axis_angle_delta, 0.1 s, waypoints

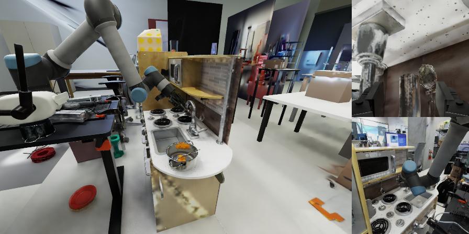R 723 -75 145, 60 -42 -67, 58 82 0, 46. Camera 481 -802 405, 24 89 -39, 97 -26 0

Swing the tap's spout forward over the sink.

position: 1.3 -1.2 -1.6; rotation: 0.59 0.80 0.07 1.7; gripper: 4.6
